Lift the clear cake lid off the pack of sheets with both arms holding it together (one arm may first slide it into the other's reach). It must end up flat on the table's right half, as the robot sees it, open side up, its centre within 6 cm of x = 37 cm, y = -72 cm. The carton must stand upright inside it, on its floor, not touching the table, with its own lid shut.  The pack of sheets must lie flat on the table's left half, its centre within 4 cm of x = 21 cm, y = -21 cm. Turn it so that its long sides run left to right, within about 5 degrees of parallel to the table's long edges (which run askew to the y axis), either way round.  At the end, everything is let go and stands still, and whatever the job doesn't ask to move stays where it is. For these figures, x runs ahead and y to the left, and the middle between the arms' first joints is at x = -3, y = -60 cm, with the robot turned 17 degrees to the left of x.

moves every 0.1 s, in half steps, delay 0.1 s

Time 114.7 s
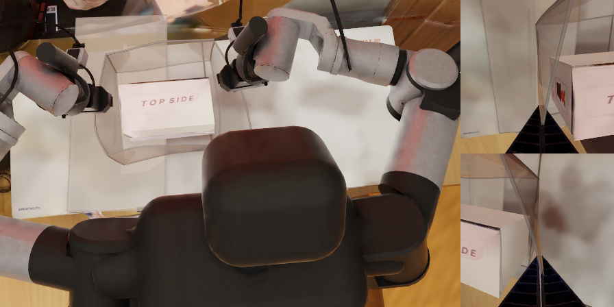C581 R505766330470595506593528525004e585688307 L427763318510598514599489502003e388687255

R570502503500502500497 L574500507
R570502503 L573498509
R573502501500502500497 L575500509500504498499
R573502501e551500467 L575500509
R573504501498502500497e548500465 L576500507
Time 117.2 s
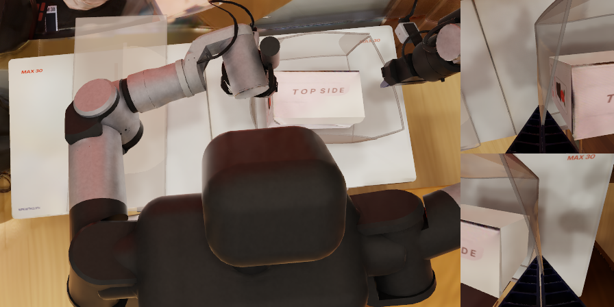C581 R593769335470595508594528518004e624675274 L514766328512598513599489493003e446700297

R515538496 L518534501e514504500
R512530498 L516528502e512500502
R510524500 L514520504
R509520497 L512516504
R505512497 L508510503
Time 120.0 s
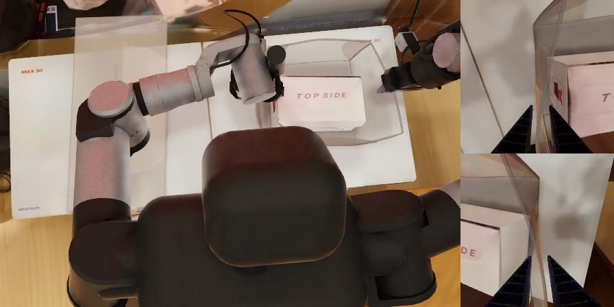C581 R597777333471595507595528516025e623679274 L517774327512599512599489494026e447700297

R534414503502498500512 L469418493502502498520
R528432504502498500512 L448454494502502500520
R525444506500500500506 L440472495500500500511
R525450508500500500515 L442482493500500498527
R525454510502500500515 L434492496500500500526
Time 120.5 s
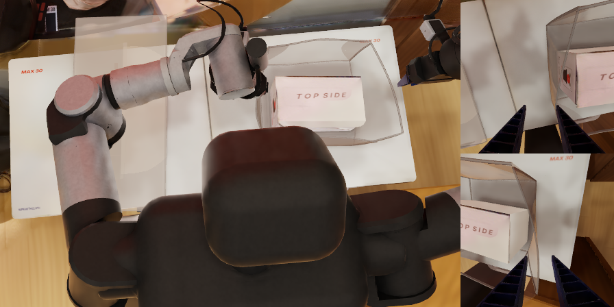C581 R605760333471595507594528517043e625670271 L504761326513598514599488493057e436695297

R527454510502502500508 L430496493500500500514
R517470509 L456496497
R515474508502500500512 L458500496502500500520
R516470504500500500512 L444502494502502498520
R519464509500500500506 L430504495502500500510
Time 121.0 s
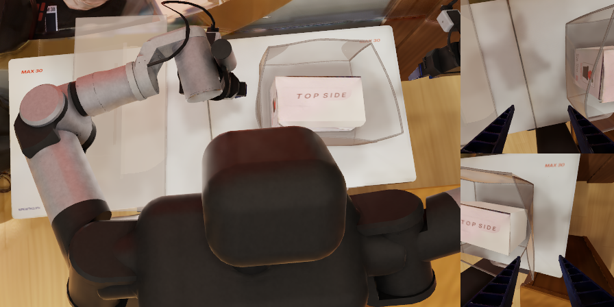C581 R610751334471595507595528517061e625667271 L489761325512598514599489493089e422694293

R511476508 L458502496
R507484507502500500506 L460506494502500498511
R508484503502500500506 L444512494506500499511
R511478506 L430518493506498501506
R507484505 L462510494
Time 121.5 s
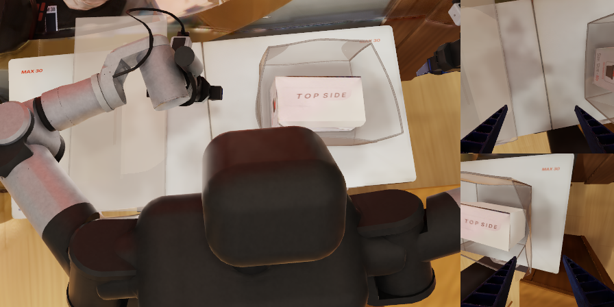C581 R613746335471595508595527517067e625666271 L474763324511598518599490494101e409693284

R503492505 L460514496506498499500
R502494502 L448520494510498500500
R502494502 L433528488508496501500
R500496502 L463518490
L461520492504498501500
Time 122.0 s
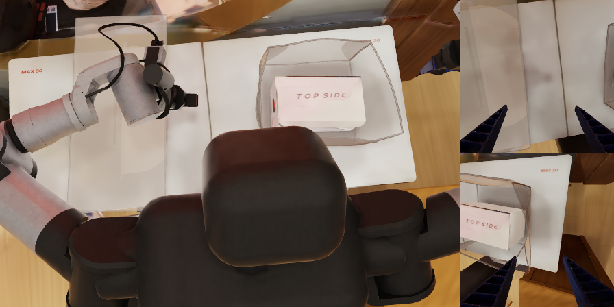C581 R614745336471595508595527517067e625665271 L461768322510597523599490496101e399692274

L448524494508500499500
L433530490510498502500
L461520490e477504462
L463520488504498501500e481504463
L450524494508498499500
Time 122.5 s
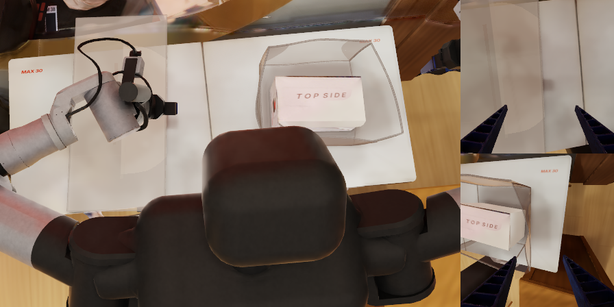C581 R614745336471595508595528517067e625665271 L449774321510595531600491496101e392690264

L435530490508496501500
L459518492
L459518492506498501500
L446524496510498500500
L433532488508498501500
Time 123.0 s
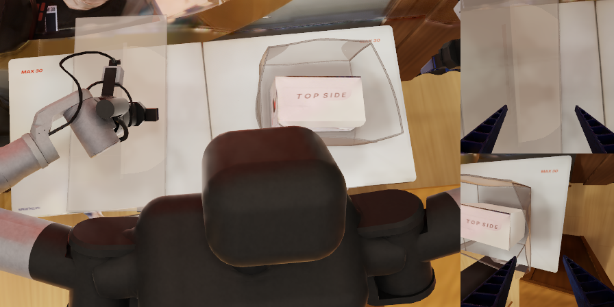C581 R614745336471595508595528517067e625665271 L435780320509592538600492497101e387687254

L457522491
L457522491506496501500
L446524496510498500500
L429532487508496503500
L455522491504496503500
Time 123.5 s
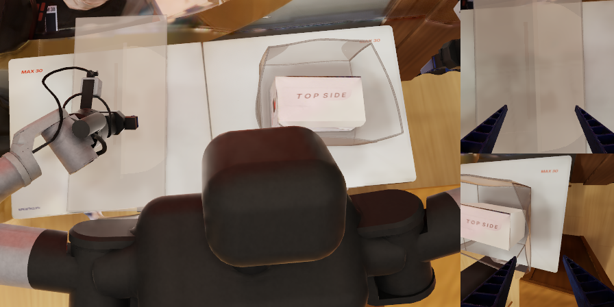C581 R614745336471595508595528517067e625665271 L421786318507589545600493498101e384684246

L457522491504496501500
L444524496510498500500
L427532489510496502500e497506465
L453520491504496501500e500508476
L458522494504496501500
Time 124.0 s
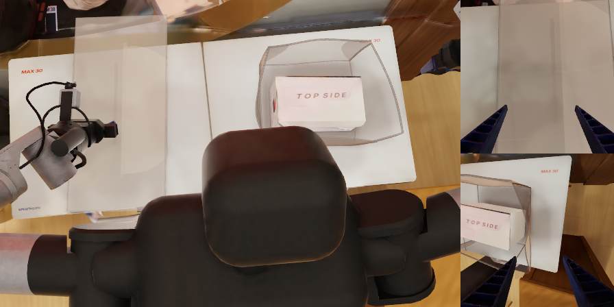C581 R614745336471595508595528517067e625665271 L408792315505587549600494501101e383684240

L458524500508498501500
L453528491506496501500
L464522495506498499500
L478514499
L490516500
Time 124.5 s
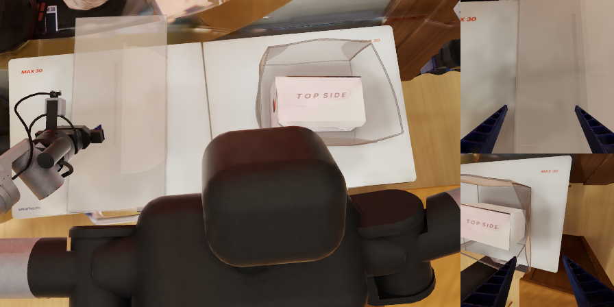C581 R614745336471595508595528517067e625665271 L399797315504584554600494501101e384687237

L498520502
L498522500
L498518502
L500514502
L500512502
